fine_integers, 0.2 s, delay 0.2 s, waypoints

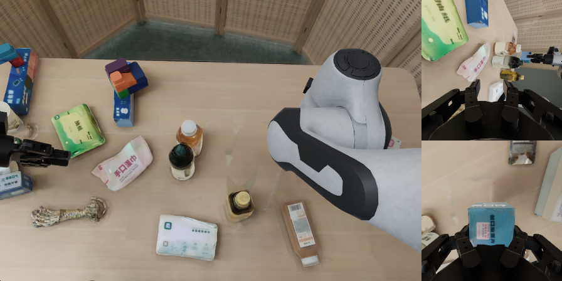R 410 -209 181, 0 -2 -100, -38 -92 2, 69. L 355 370 136, 6 -89 -45, 4 -45 89, 45. Camera 112 12 895, 38 -1 -92, 5 -100 3
41047,-20915,18051,30651,-6047,62,6863,35541,36967,13615,20338,772,430,4522

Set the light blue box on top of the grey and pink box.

39448,-35026,19930,30801,-6138,-52,2852,35545,36995,13626,20381,739,478,4522
